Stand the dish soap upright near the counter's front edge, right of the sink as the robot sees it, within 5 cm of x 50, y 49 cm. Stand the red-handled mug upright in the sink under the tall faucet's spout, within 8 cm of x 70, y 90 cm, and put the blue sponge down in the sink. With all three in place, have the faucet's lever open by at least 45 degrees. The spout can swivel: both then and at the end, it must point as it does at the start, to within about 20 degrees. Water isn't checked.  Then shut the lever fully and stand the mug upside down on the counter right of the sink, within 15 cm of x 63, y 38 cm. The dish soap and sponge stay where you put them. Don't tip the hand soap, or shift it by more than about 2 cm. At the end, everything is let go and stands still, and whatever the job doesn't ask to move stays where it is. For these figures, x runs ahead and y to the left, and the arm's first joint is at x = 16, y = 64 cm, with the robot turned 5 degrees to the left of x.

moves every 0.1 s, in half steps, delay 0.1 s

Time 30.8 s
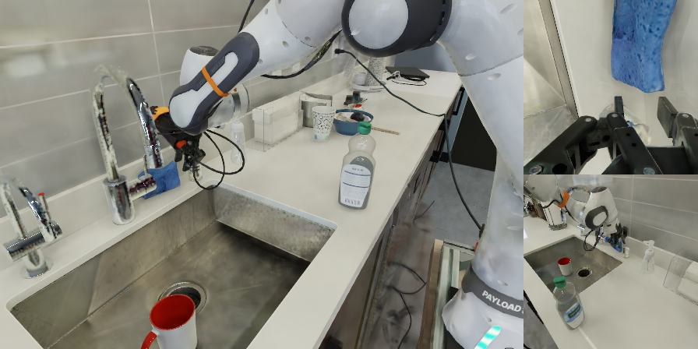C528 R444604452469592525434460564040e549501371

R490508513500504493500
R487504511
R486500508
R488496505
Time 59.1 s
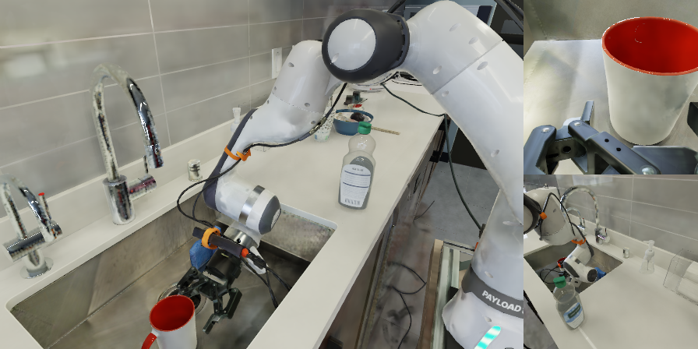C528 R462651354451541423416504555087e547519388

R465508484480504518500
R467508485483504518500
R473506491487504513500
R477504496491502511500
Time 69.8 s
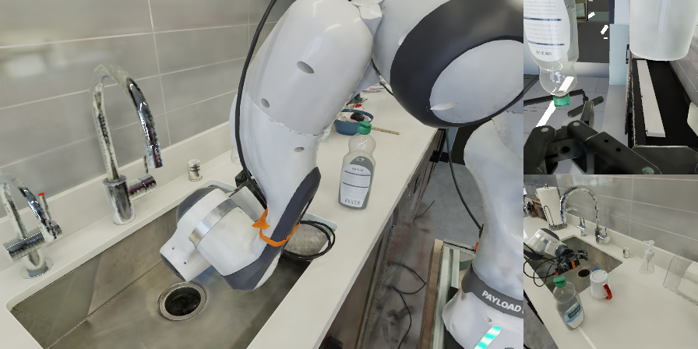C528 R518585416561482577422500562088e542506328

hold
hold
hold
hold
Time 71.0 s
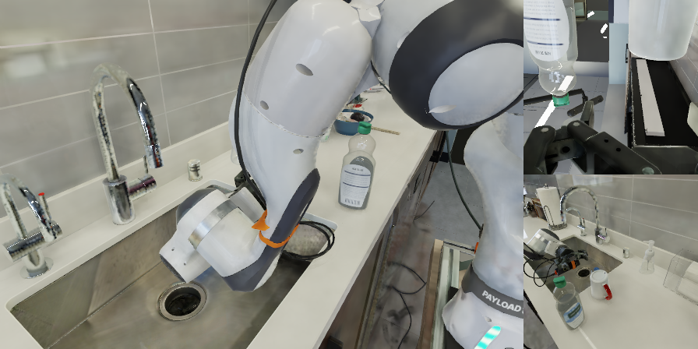C528 R518585416561481577421499562088e542506328

hold
hold
hold
hold
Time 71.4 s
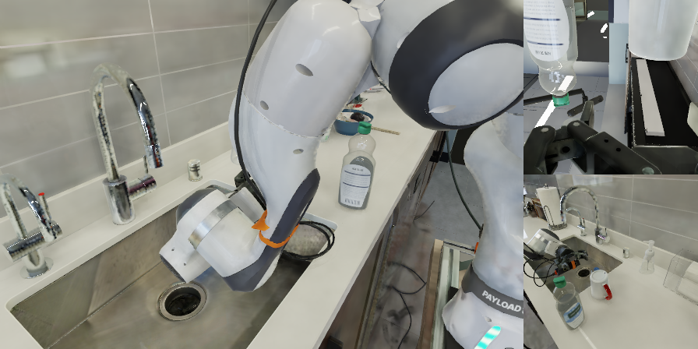C528 R518585416561481577421499562088e542506328

done
